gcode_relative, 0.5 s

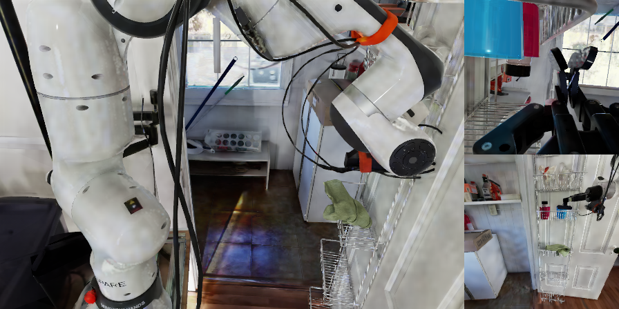R 565 315 362, 23 96 -19, -97 22 -9, 15. Camera 179 -369 669, 6 84 -54, 100 -7 1

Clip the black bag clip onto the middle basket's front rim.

G91 G1 X8.3 Y-1.8 Z1.7 A-0.9 B-0.1 C-0.2 S0.0
